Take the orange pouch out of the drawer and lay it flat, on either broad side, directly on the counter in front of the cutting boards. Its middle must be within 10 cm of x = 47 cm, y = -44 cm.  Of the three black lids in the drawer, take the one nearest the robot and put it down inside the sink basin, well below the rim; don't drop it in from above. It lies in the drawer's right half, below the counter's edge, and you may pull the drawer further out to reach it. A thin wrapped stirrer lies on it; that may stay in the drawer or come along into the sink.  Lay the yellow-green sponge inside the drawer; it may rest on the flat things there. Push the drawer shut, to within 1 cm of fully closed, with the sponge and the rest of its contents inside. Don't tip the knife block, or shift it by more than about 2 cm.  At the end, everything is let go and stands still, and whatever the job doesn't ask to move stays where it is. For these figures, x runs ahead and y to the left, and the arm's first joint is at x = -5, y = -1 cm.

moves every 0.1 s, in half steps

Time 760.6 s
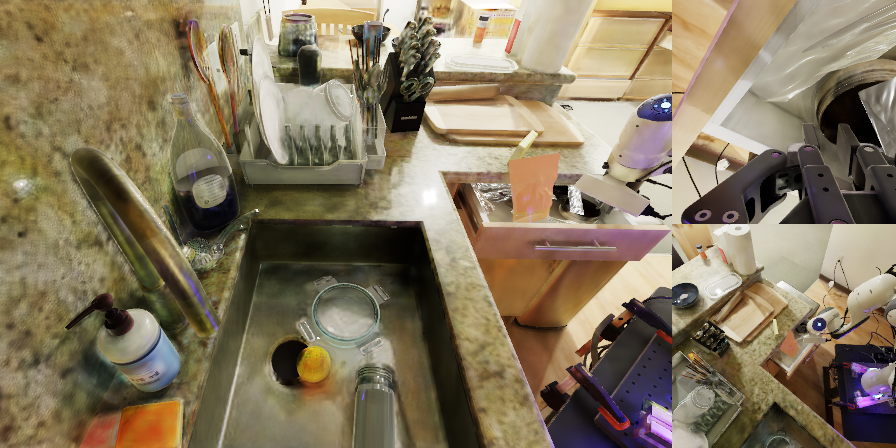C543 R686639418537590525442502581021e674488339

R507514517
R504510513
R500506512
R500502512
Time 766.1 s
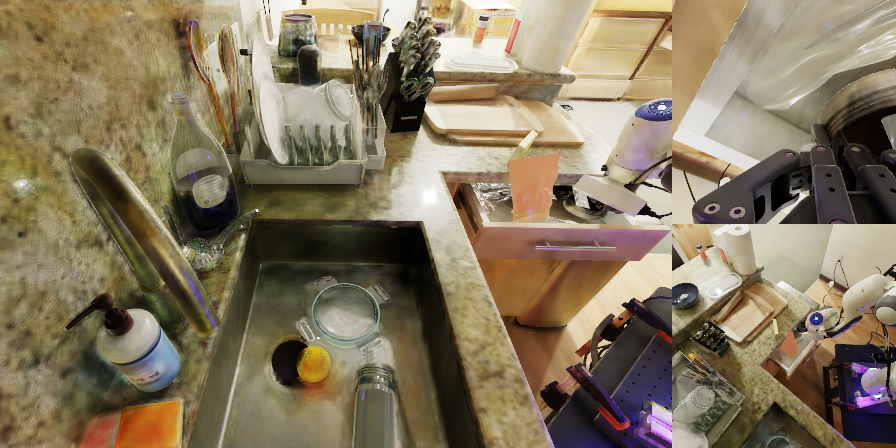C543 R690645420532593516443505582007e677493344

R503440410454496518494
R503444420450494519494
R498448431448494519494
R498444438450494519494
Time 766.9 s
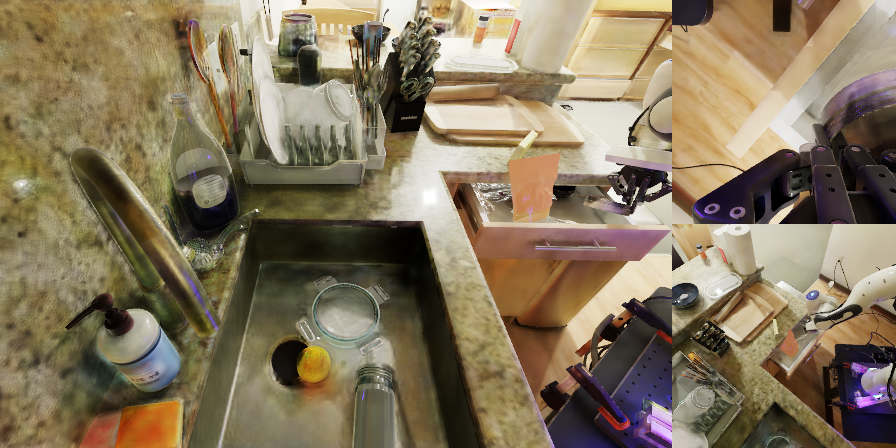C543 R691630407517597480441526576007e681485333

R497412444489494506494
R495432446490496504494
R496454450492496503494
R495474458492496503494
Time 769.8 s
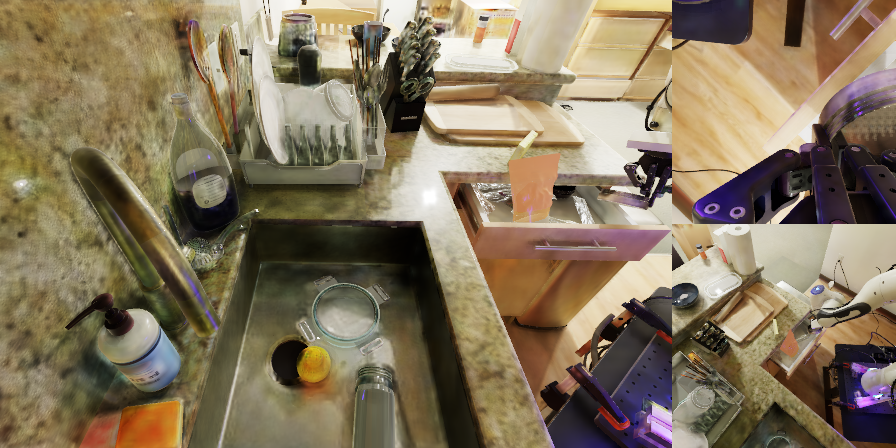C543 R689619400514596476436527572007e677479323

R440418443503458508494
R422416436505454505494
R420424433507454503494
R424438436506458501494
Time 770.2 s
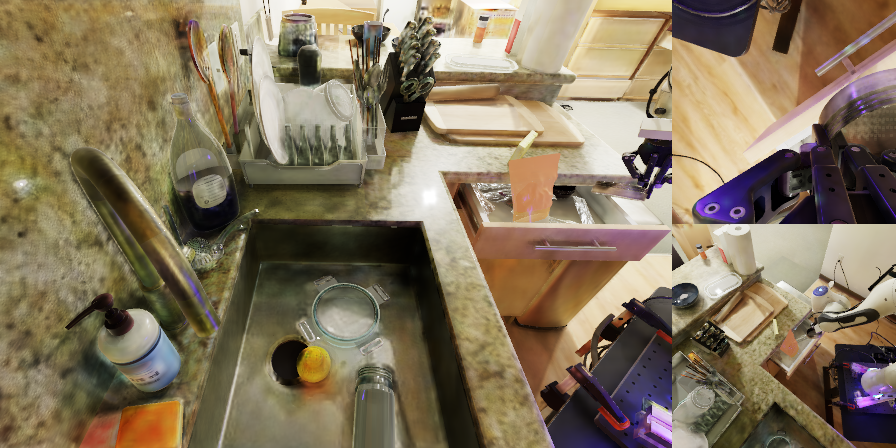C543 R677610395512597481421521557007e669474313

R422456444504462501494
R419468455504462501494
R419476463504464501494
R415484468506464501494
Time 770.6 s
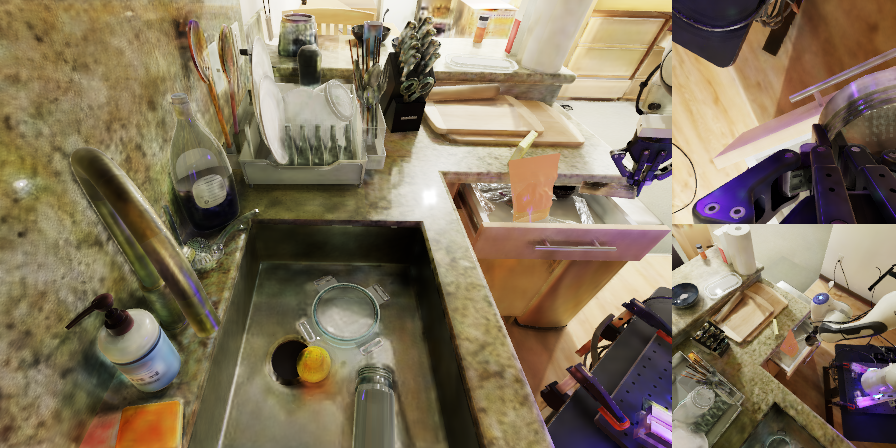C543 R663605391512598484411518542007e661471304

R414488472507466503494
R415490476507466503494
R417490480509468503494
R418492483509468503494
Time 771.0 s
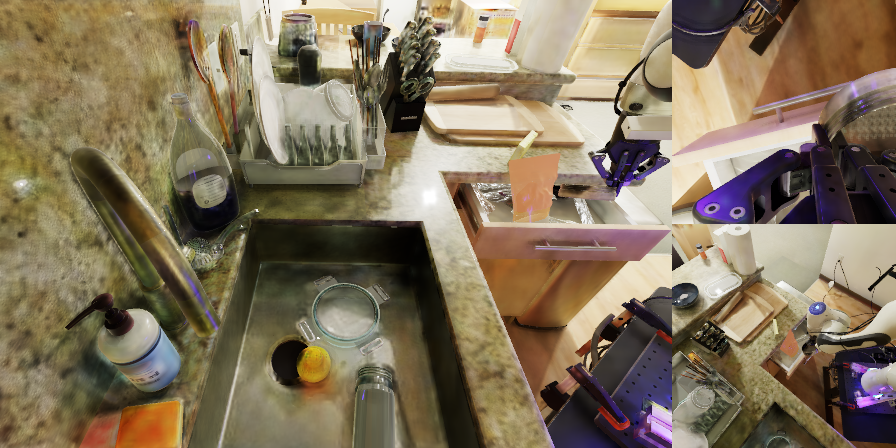C543 R651604389511598486406515529007e658471301

R416492486509468505494
R414494486509466505494
R414494486509466505494
R414494486511466504494
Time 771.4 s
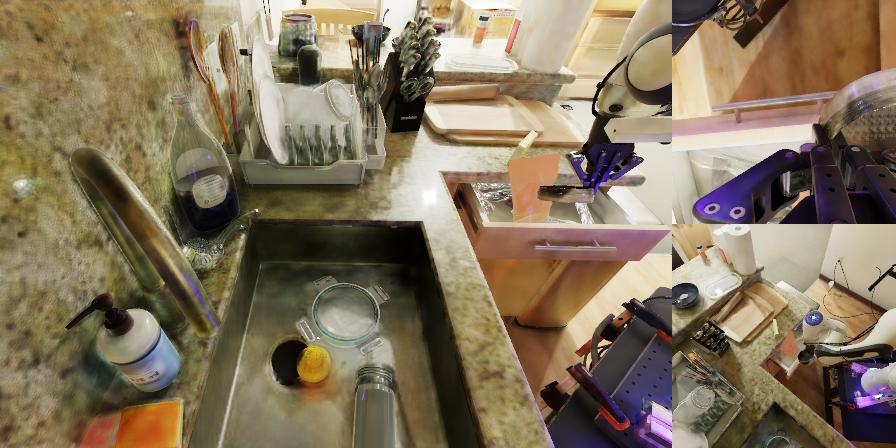C543 R635603387510599489401511512007e655471299

R414492486511468504494
R414492484511468506494
R416492484509466507494
R416494482509466507494
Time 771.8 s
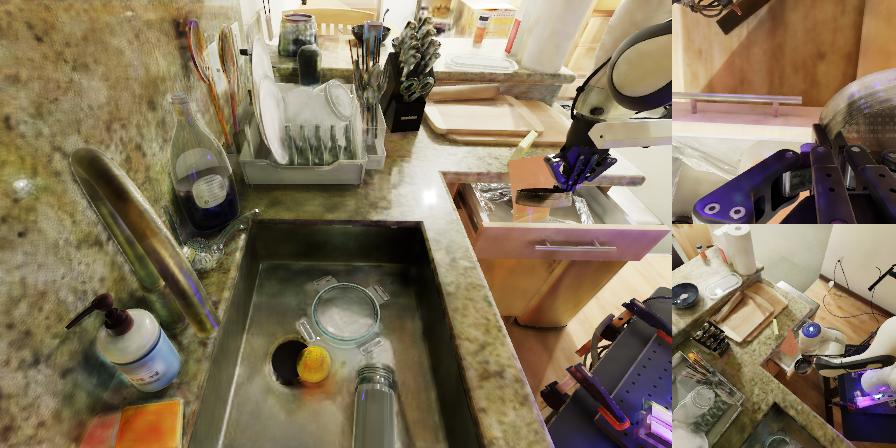C543 R621603384507599493400507496007e654471298

R416494482509466507494
R413494480509466507494
R411496479510466509494
R411498477510466509494
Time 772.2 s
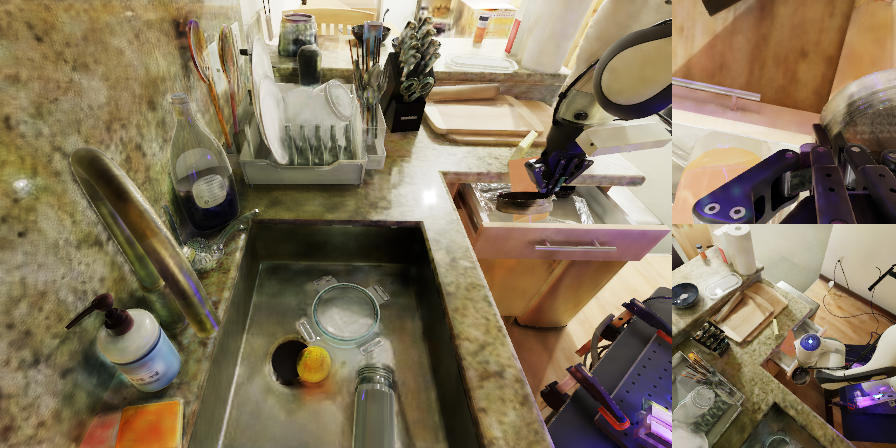C543 R609603381505600496402504482007e652471297

R410500475510466509494
R410504473510466509494
R410506471508466511494
R409508469508466511494
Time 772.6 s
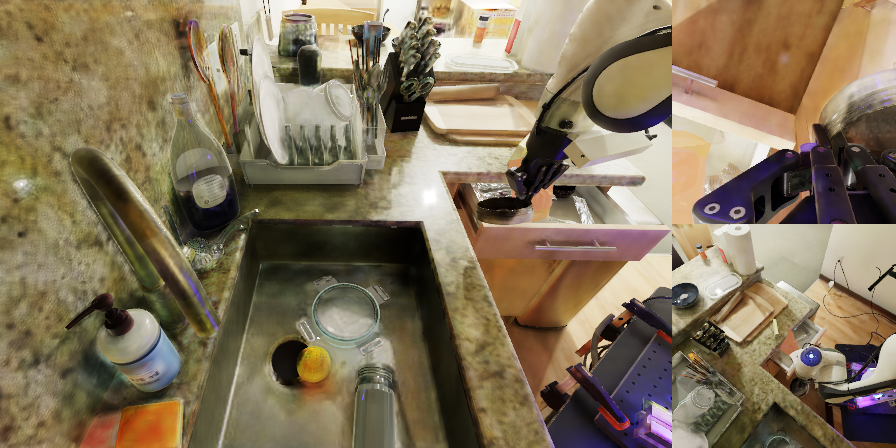C543 R594603376501600500407501464007e651471296

R411508466508466511494
R411508464508464511494
R412508462506464513494
R412508460506466513494
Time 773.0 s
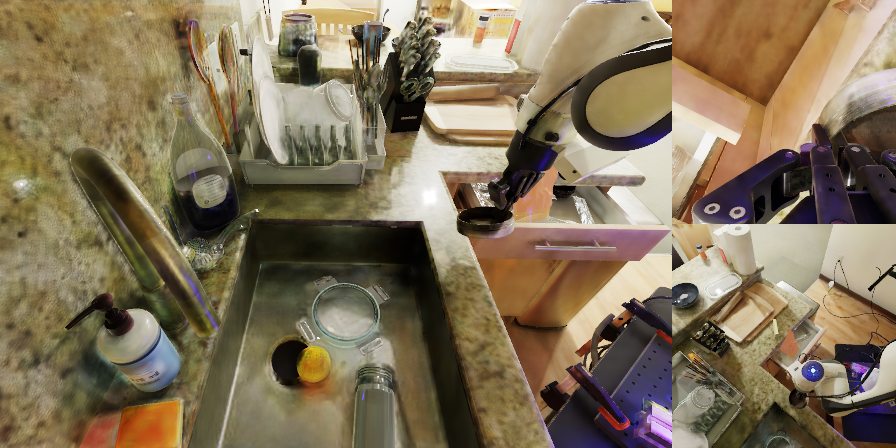C543 R582604370496600501415497448007e650471297

R414510458508466513494
R413510456508466513494
R415512454508466511494
R415512454508466511494
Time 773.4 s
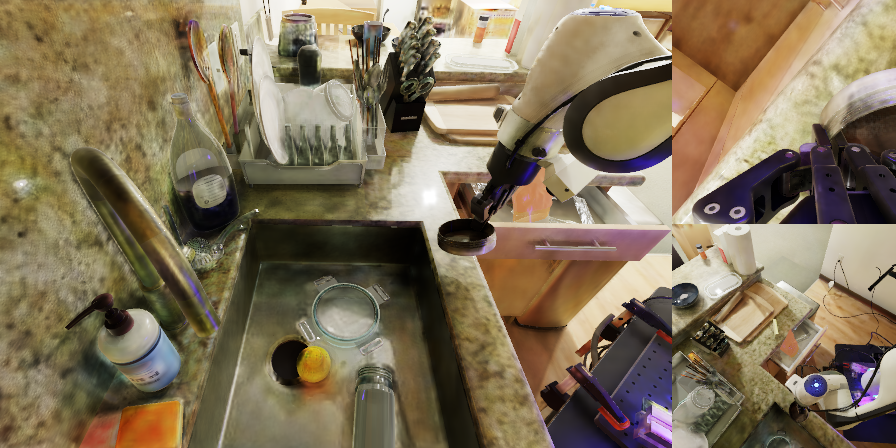C543 R569606362490599502424494435007e648472299

R417512453508466511494
R419514451508464513494
R419514451508464513494
R420516449508464513494
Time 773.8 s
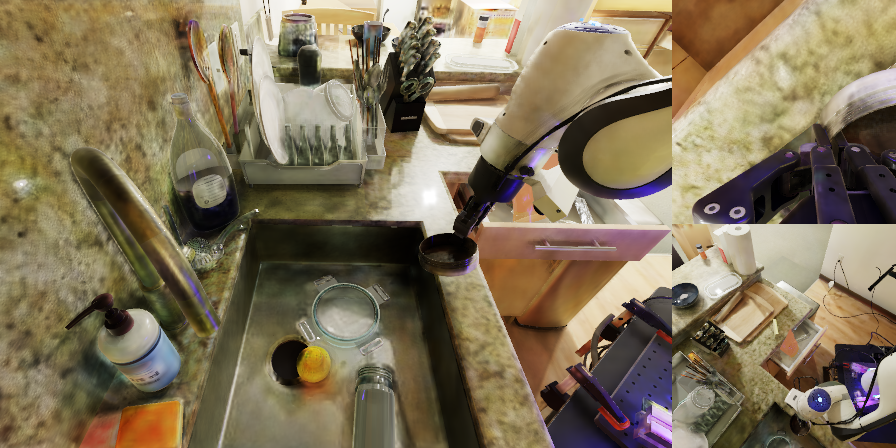C543 R558607354484599502436492423007e646473303

R420516447510464512494
R420516445508466513494
R421516440508466513494
R421516438508466513494
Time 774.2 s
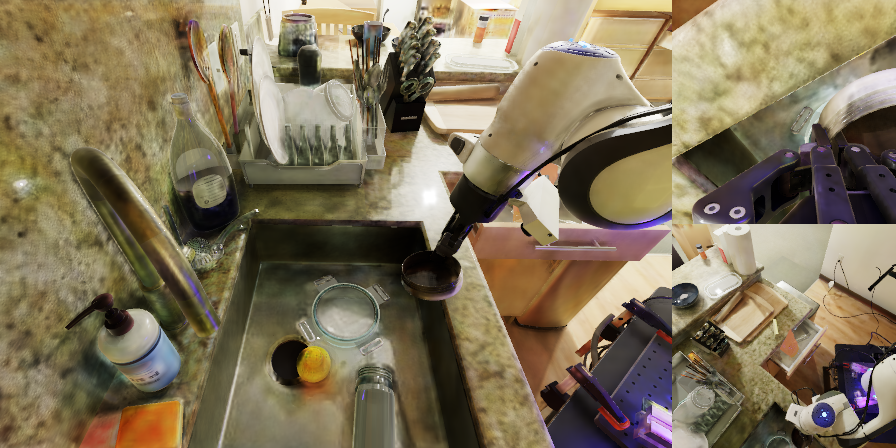C543 R547610345479598502451492413007e644475308

R421516438508468513494
R423516438506470513494
R423516438507470515494
R421516438507470515494
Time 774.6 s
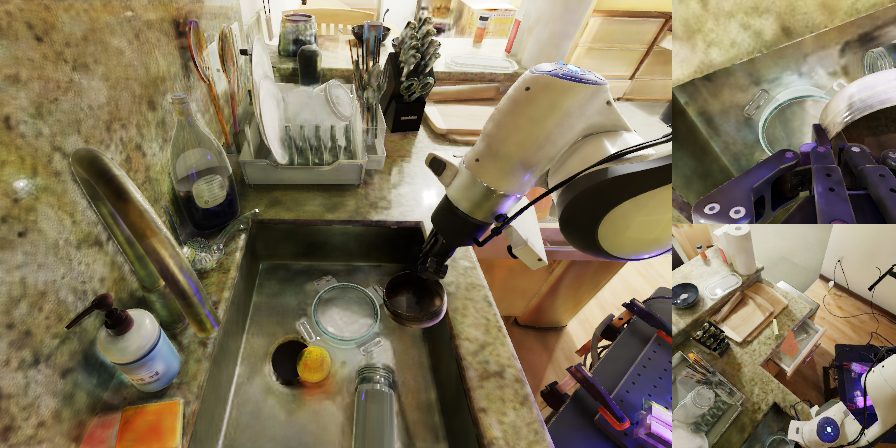C543 R536612336473596501468492406007e640478312

R421518438507472515494
R420518436506472513494
R420518434506472513494
R420516434504470513494
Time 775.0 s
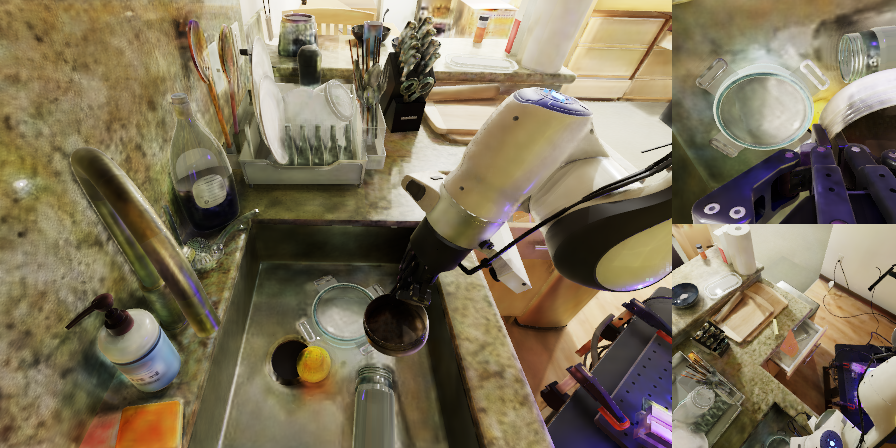C543 R526615326468595499483493402007e633481316

R420518434505470515494
R420520434505470515494
R420524434507470515494
R420526434506470513494
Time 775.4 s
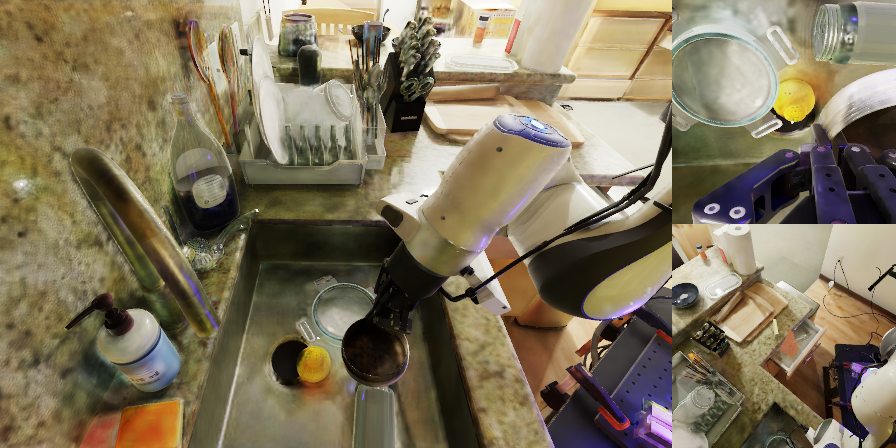C543 R516618317464593496498494400007e626486318

R420528434506472513494
R420530436506472513494
R421536438504472513494
R421540438504472513494
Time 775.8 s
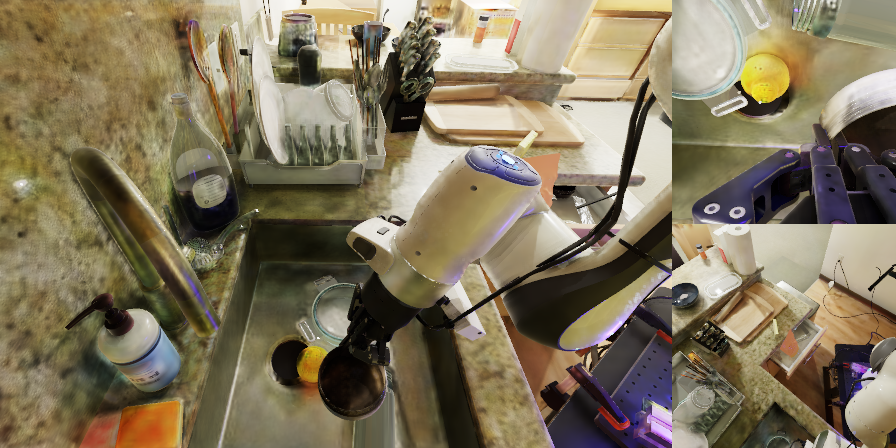C543 R506622308461592493510496401007e617492318

R421548442504474513494
R424554444504476513494
R426562448504480511494
R429566449504482511494
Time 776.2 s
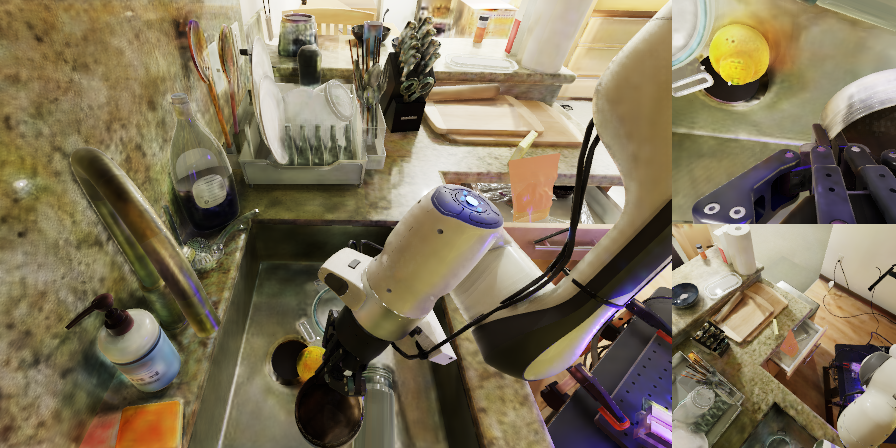C543 R497630301459591490519498402007e608501317

R431572455504486510494
R436576460504488510494
R439580464503492508494
R442580467503494508494
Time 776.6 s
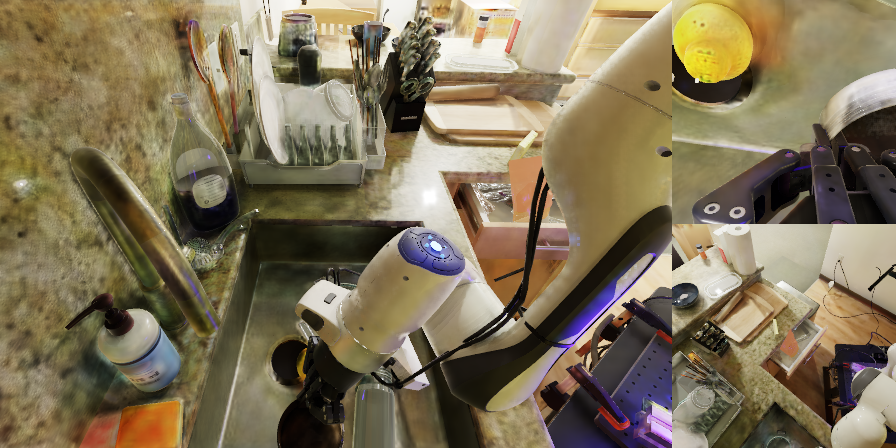C543 R490642296459590489523499403007e600511315

R453558474501494508494
R455550475501496508494
R460544478501496508494
R462540480501496508494
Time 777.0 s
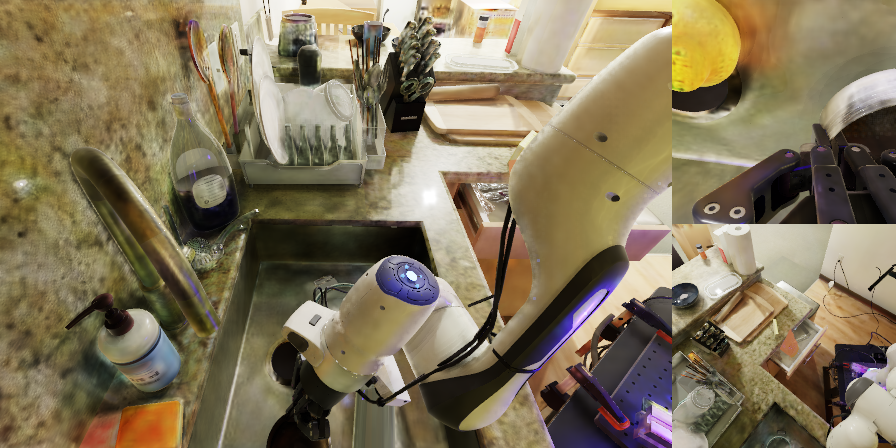C543 R485650294459590489523499403007e594519313

R468532479501496508494
R470528479501496508494
R473524482501496506494
R477520482501496506494
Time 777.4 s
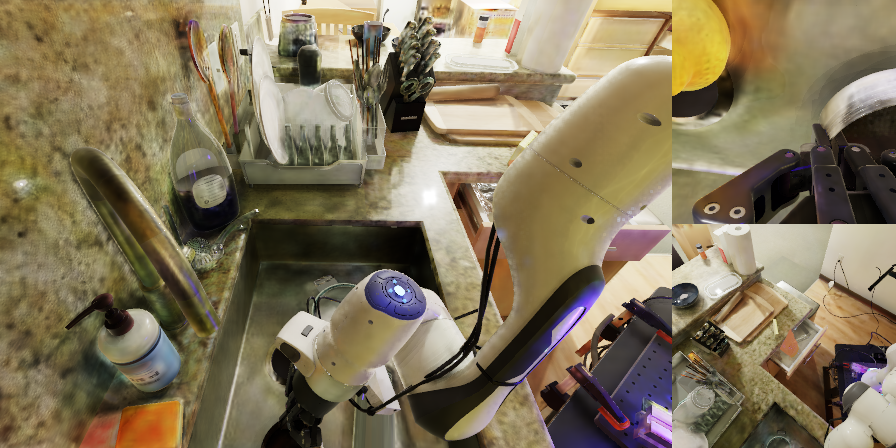C543 R482655293458590489524499403007e592524313

R479518483503496506494
R483512485503496506494
R483512485503496506494
R483512485503496506494
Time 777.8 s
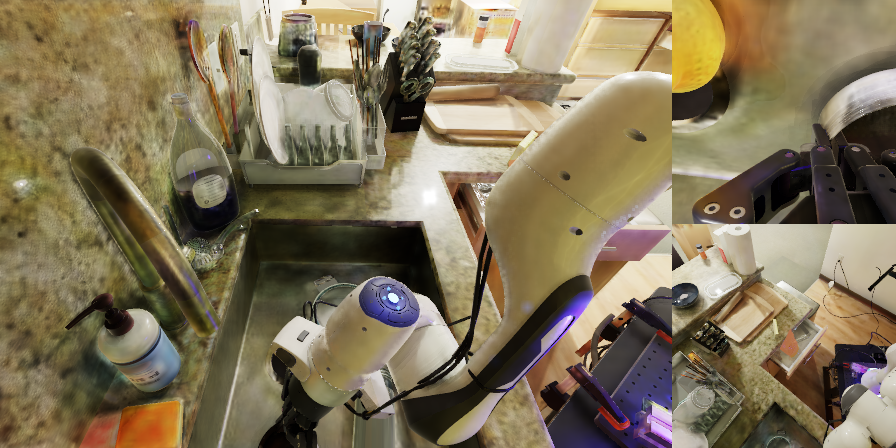C543 R481658293458590489524499403007e591527312

R483514485501496506494
R487512486
R489508486
R491502485503496504494
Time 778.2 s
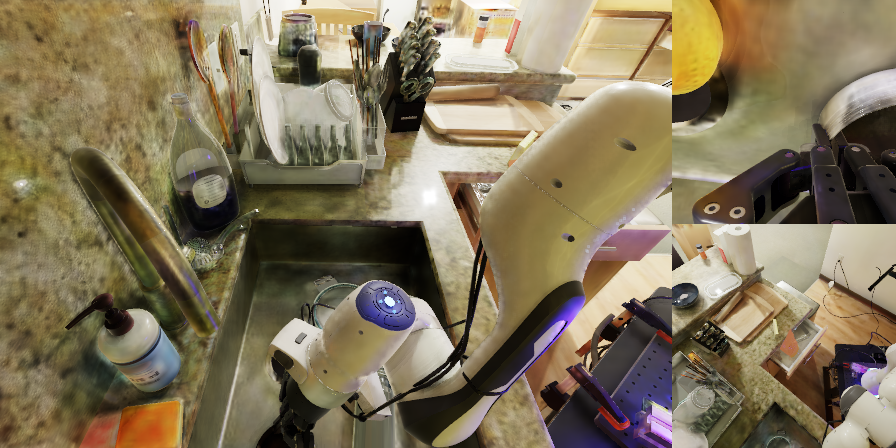C543 R480659293457590489523499403007e590529312

R493502485
R495502485
R496502487
R496502489
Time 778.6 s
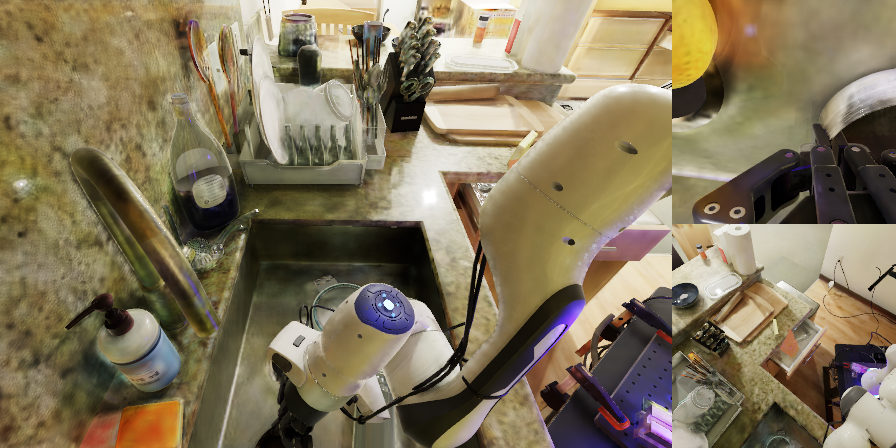C543 R479659292457590489524500403007e590529311

R499502492
hold
hold
hold
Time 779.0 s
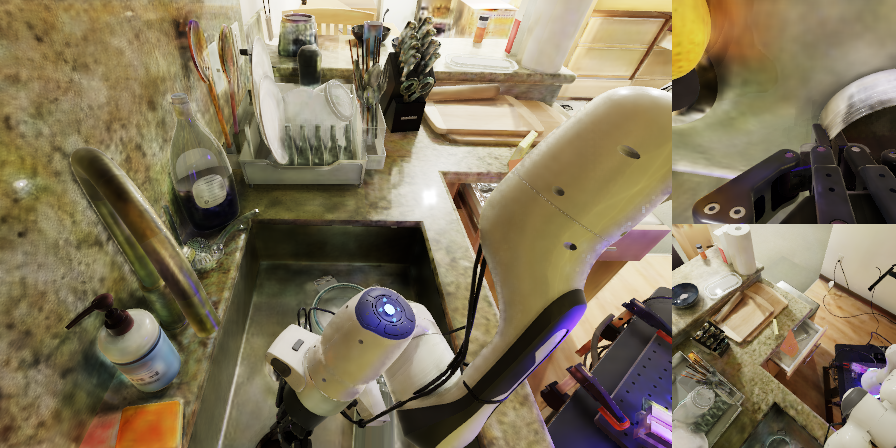C543 R479659291456589489526501403007e589529310

hold
hold
R502502502498502500540
R502502502498502500540
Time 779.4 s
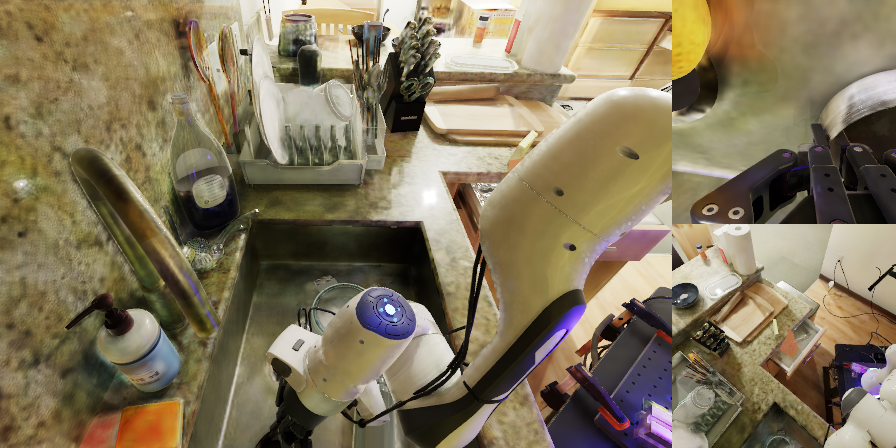C543 R479659291456589489526501403015e589530310

R502502502498502500540
R500496500498502500534
R498494498500502500524
R498492498500500500514
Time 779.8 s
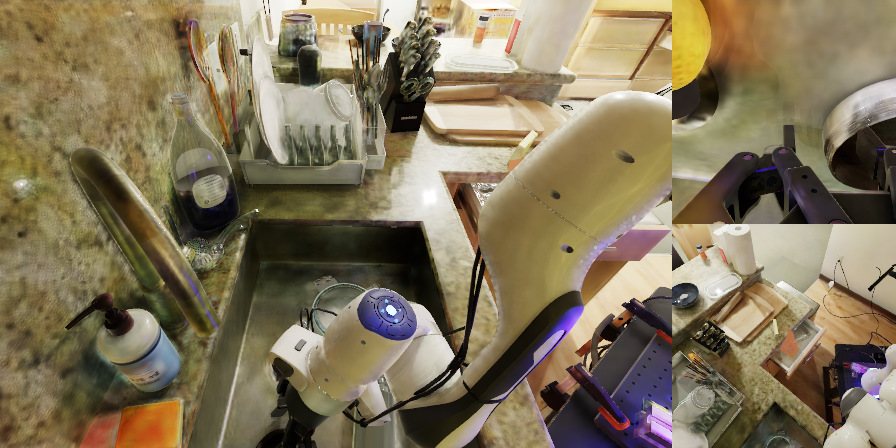C543 R479660291456589489525500403052e589530310

R498492498
R498492498
R498492498
R500494498
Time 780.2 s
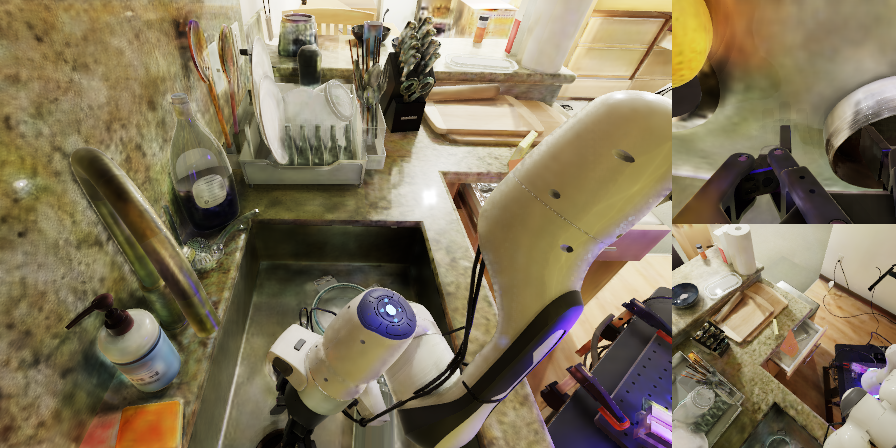C543 R479660291456589489525500403054e589530310

R502494498
R502496498
R502496500
R504498499
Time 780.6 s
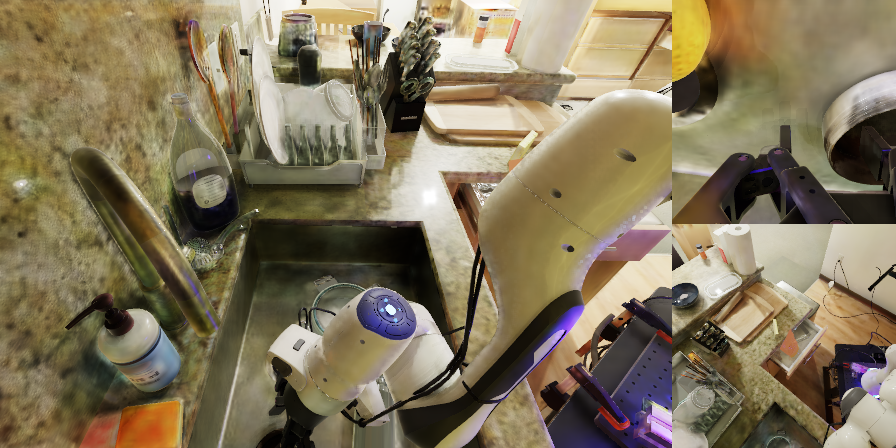C543 R478659291456589489525500403054e589530310

R513482504
R521466507
R537444512
R549428516
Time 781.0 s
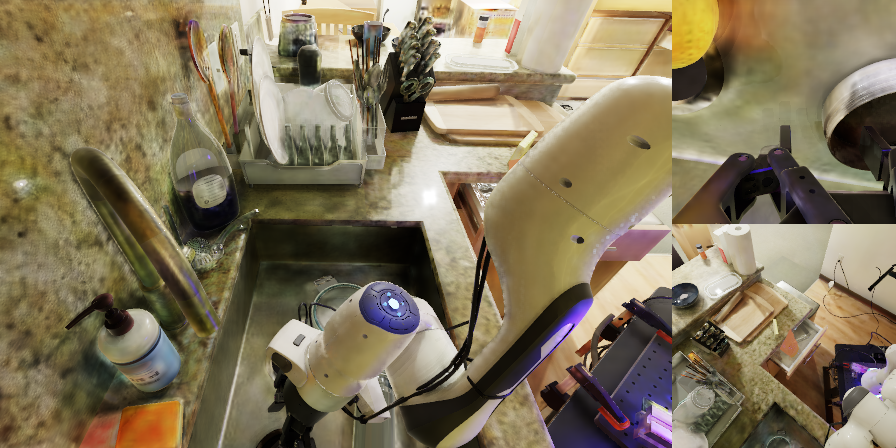C543 R479655291455589489525501403054e591526310

R560416520
R566412521
R571414524497504496500
R575418526499504494500
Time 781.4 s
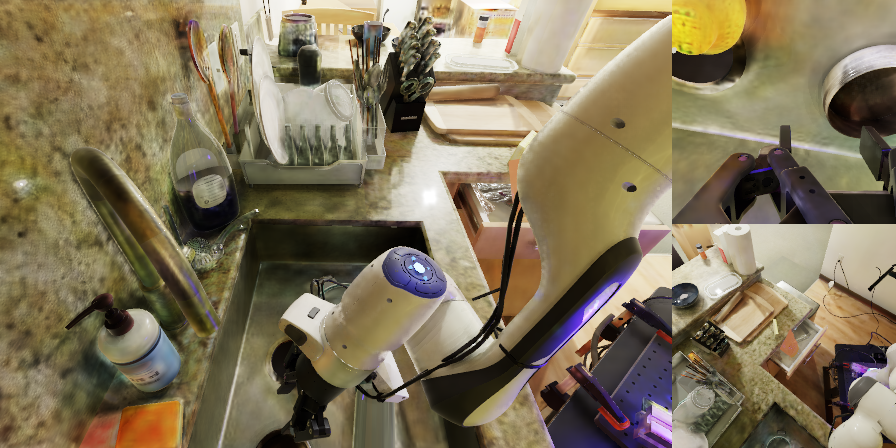C543 R484642295454588489524501403054e597514313

R578422531499508494500
R581426533499510492500
R582430539496512490500
R582432543496514489500
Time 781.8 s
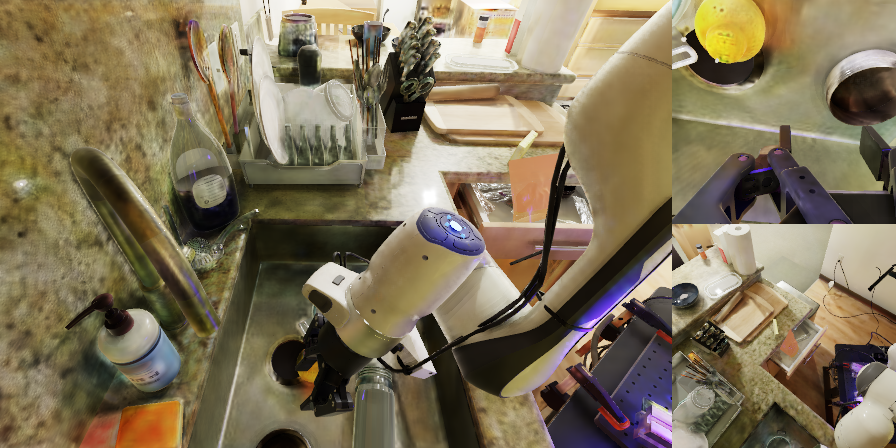C543 R492631300455589490520500402054e605503315

R583436549496518489500
R584440551496520489500
R584446553496524487500
R582452555496526487500
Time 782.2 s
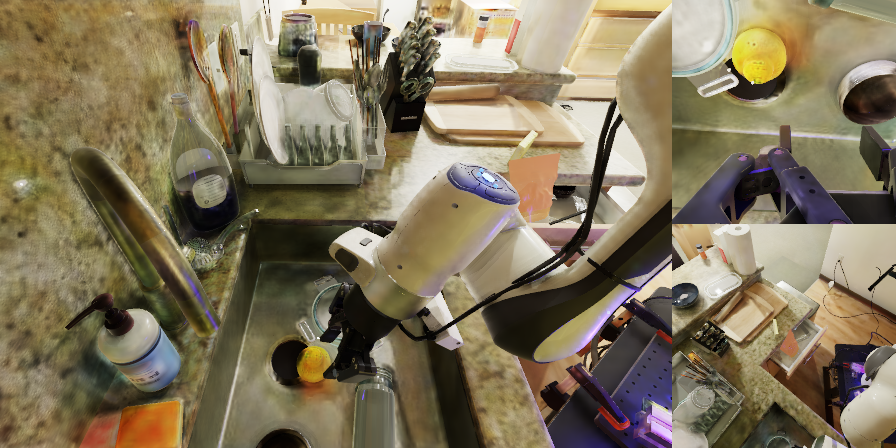C543 R501623308458590493510497401054e614495318

R581456559496528487500
R581460561496528487500
R580464564496530487500
R578466564495532485500
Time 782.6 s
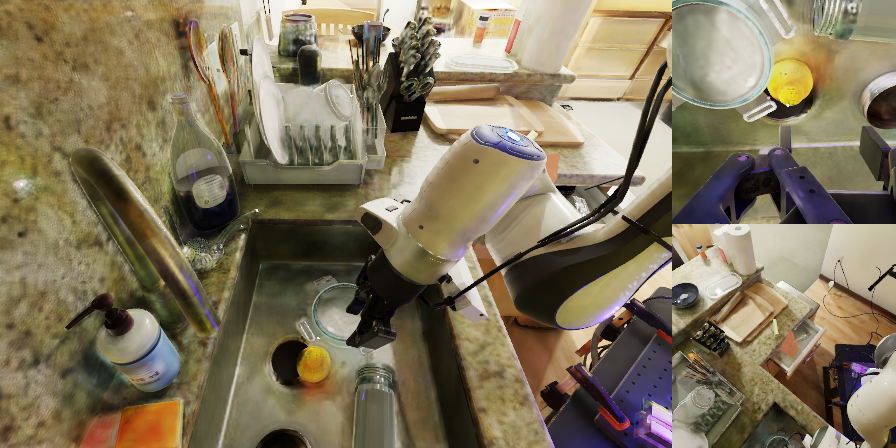C543 R511618318463593497496495400054e623488317

R576468564495534485500
R574468563494534487500
R574468563494534487500
R574468565494534487500
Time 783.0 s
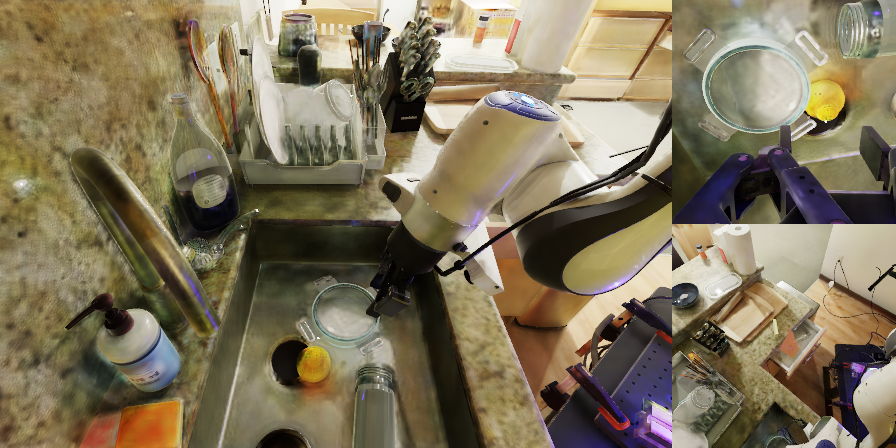C543 R520614329468595500479493402054e629483316

R574468565494534487500
R572466563494532487500
R571466561494532487500
R569466561494532489500
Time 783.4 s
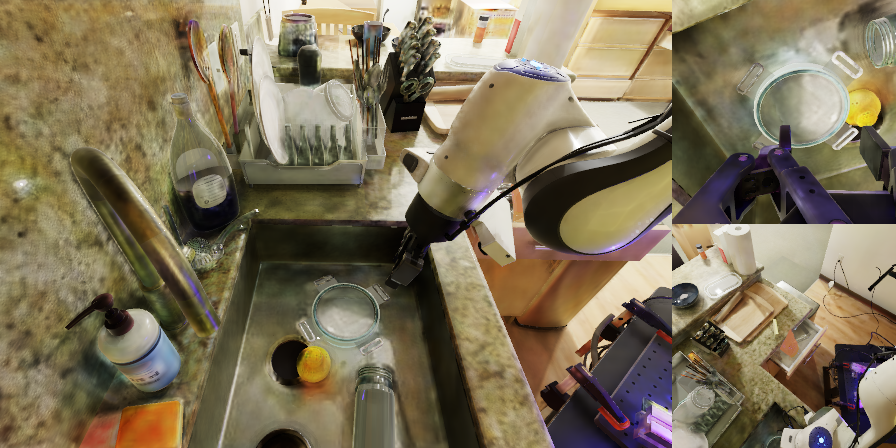C543 R529611340475597502463492407054e635480313

R569468561494532489500
R569470559494534489500
R567470560494534489500
R567470562494534489500
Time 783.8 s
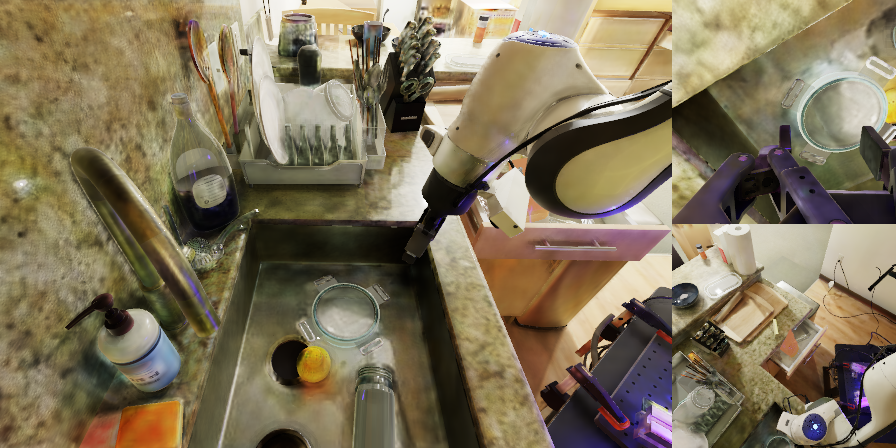C543 R539607350481598504448493415054e639477311

R568472564494534489500
R566472566494534491500
R564472564494534491500
R562472565495534493500
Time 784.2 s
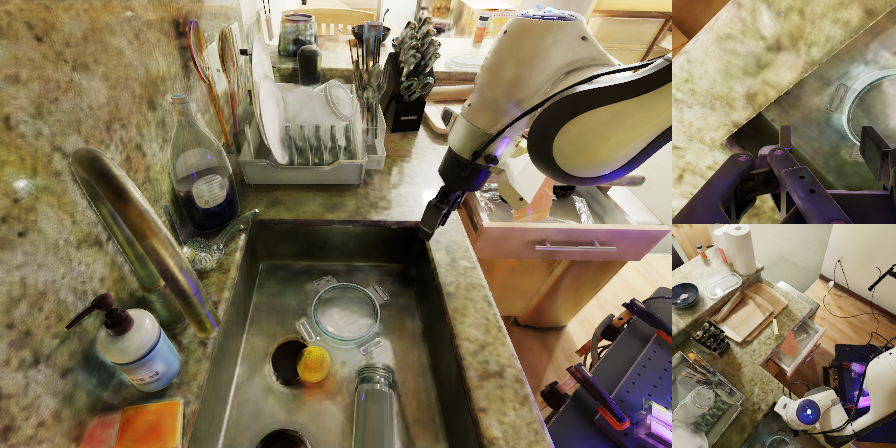C543 R549604360487599505434495425054e643475309

R559472563493534493500
R557472563493534493500
R556474566493534493500
R554474566491534495500
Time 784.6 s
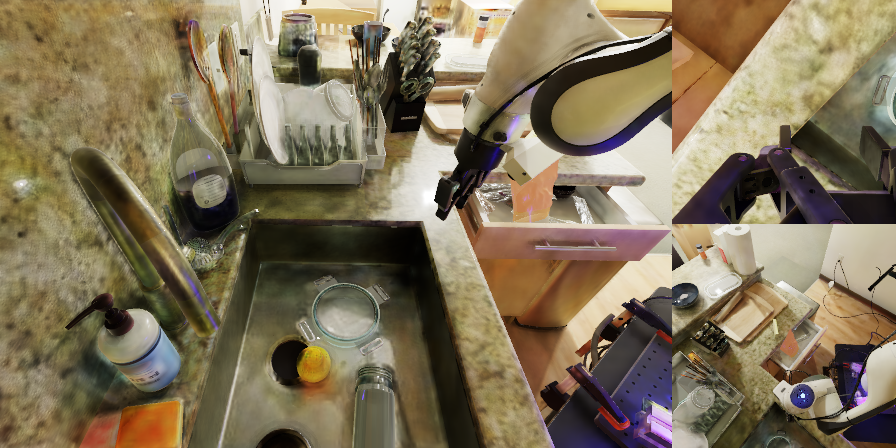C543 R559602371492600505422497438054e645475308

R554476566491534495500
R554478566491536495500
R553480564491536497500
R551480564493534497500
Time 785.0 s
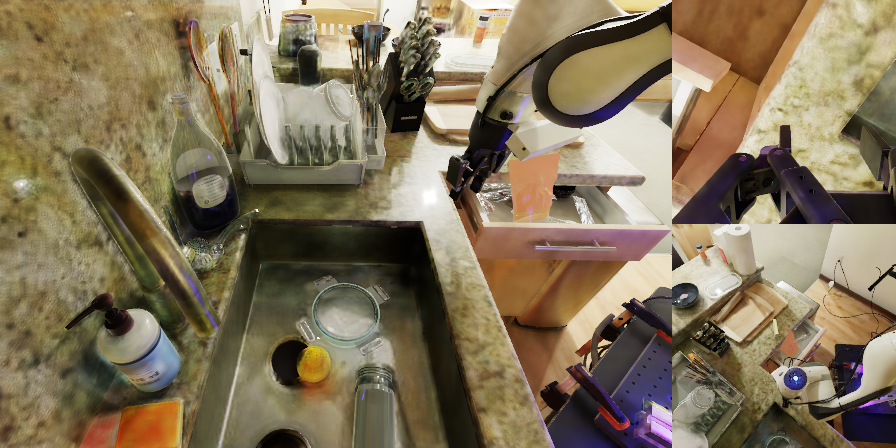C543 R568600380495600504413498451054e647474309

R553480564493534497500
R553482564493534497500
R554484566493534497500
R554486568493534497500
